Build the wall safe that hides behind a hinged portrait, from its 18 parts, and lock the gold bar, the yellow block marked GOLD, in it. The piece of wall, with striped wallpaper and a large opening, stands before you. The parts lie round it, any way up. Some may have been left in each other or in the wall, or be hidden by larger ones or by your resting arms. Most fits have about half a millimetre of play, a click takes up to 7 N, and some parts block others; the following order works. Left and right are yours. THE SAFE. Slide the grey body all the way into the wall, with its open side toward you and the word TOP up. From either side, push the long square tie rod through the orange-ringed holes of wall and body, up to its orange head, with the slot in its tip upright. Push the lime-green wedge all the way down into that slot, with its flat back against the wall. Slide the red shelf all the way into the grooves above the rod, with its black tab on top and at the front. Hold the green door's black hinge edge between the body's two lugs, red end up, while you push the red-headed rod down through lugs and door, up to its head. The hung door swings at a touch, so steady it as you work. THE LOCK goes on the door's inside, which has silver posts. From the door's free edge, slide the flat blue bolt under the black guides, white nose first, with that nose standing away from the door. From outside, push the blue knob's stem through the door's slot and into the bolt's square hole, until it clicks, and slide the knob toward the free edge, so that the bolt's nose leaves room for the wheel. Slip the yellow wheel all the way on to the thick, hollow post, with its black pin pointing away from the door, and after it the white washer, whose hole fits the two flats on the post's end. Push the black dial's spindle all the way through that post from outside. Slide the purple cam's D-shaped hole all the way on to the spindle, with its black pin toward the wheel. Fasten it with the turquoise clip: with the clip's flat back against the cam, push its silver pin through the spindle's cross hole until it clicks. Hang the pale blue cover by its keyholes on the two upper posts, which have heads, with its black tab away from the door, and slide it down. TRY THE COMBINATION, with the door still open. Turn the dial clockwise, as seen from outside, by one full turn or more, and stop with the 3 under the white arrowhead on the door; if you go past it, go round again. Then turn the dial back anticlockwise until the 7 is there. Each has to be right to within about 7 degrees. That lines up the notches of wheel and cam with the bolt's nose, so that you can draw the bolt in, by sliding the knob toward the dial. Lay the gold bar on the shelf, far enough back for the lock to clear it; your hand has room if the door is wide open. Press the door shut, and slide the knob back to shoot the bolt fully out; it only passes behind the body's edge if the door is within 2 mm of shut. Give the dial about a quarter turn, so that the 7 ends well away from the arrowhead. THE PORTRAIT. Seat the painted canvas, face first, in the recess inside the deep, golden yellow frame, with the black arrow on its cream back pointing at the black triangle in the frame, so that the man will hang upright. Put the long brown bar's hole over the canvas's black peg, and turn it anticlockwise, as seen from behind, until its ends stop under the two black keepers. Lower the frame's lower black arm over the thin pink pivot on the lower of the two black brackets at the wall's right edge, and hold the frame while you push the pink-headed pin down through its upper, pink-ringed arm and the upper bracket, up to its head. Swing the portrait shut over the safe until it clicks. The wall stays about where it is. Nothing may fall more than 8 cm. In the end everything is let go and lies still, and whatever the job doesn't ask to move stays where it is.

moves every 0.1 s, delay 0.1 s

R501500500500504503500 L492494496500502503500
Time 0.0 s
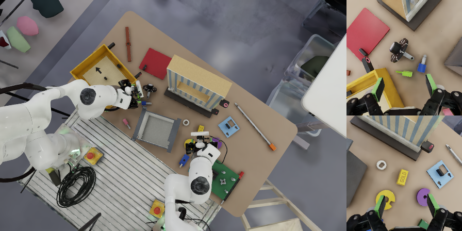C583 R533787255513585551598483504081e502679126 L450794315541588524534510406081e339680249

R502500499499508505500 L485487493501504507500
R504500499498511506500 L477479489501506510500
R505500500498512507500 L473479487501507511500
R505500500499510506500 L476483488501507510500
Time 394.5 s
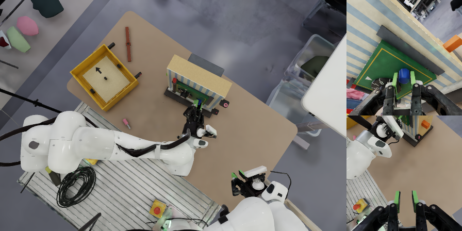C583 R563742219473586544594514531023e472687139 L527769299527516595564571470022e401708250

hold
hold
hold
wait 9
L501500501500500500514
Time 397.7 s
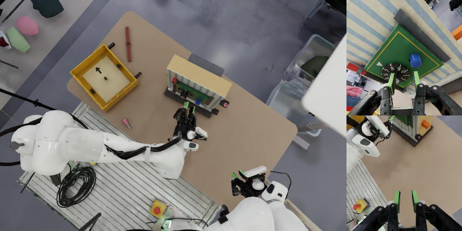C583 R563742219473586544594514531023e472687139 L516767296528518594565568467036e393699249

L489501508499501498510
L488501512499501498508
L491499509
L493500505499501499500
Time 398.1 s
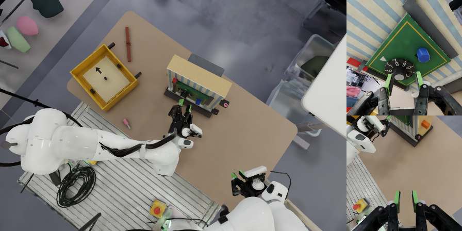C583 R563742219473586544594514531023e472687139 L512767299529518594567567466046e389696250

L494501504
L493500506499501499500
L493501506
L494500504499501498500
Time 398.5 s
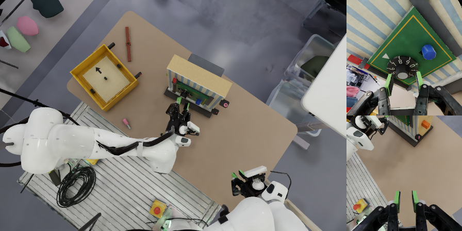C583 R563742219473586544594514531023e472687139 L509767301530519594567566465046e386695251

L496499503
L498499502
hold
hold
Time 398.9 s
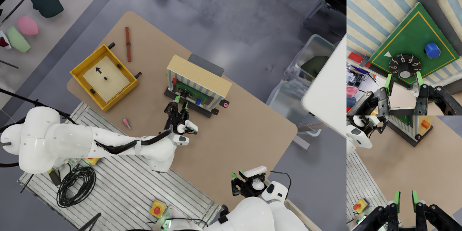C583 R563742219473586544594514531023e472687139 L508767302530520593568564465046e385694251

hold
hold
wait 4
L502502505
L503503510
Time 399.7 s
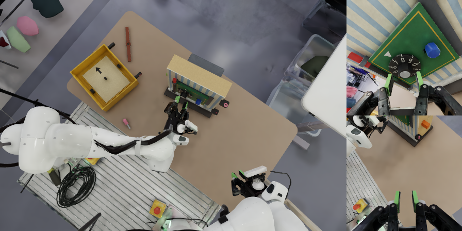C583 R563742219473586544594514531023e472687139 L508767303531520593568564464046e385694251

L504503511
L505502508
L504501504
L503502505
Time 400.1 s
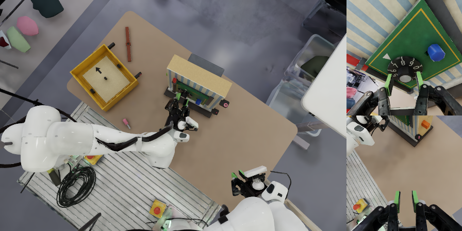C583 R563742219473586544594514531023e472687139 L509768306531520593568564464046e386694252

L503502507
L504502508
L504502506
L503502502500501501460
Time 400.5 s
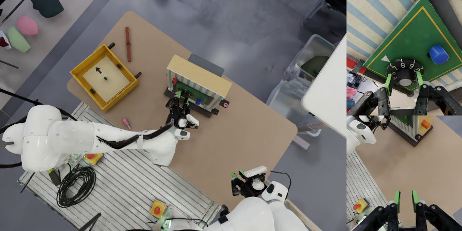C583 R563742219473586544594514531023e472687139 L510769309531520593568564464046e386695253

L501500500500501500460
L501500501500500500460
L501500502500500500465
L501500502501500500467
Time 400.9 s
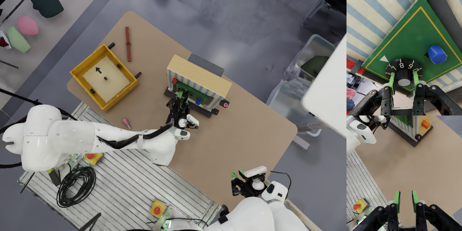C583 R563742219473586544594514531023e472687139 L510769309531520593567564464033e386695253

L501500502501500500467
L501500502500500500467
L501500502
L501500502
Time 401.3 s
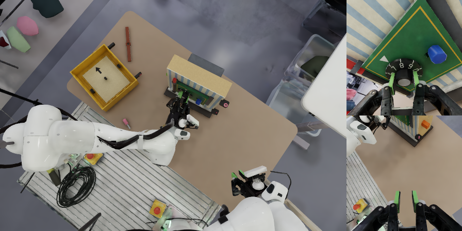C583 R563742219473586544594514531023e472687139 L510769309531519593567565464033e387695253

L501500502
L501500502
L501500502
L501500502
L501500502
L501500502
L501500502
L501500502
L501500502
L501500502
L501500502
L501500502
L501500502
L501500502
L501500502
L501500502504500507490
L501500502508500515490
L501500502509499517490
L501500502509499516490
L501500502509499516490
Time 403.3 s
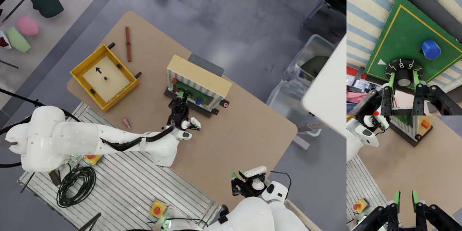C583 R563742219473586544594514531023e472687139 L510769309528515595552580472033e389697252

L501500502509499516490
L501499502509500516490
L501499502509500516490
L501499502509500516490
